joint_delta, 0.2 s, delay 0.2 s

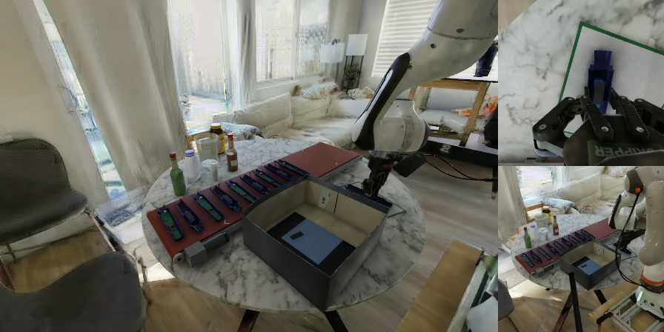R joints -4 19 -24 -143 23 160 -49, 395 -242 20, 1 0 -100, 0 100 0, 37. Camera 118 510 510, 71 -53 -46, -60 -80 -3

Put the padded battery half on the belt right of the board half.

R550457451523430438570463
